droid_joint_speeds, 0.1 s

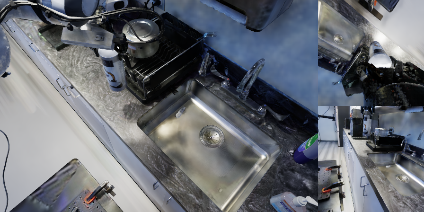R joints 15 -3 14 -110 1 114 -3, 499 281 309, 10 6 -99, -52 86 0, 75. Camera 227 -191 798, 40 36 -84, 68 -74 1

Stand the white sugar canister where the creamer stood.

[0.00, 0.08, 0.01, -0.25, -0.02, 0.33, 0.01, 0.57]
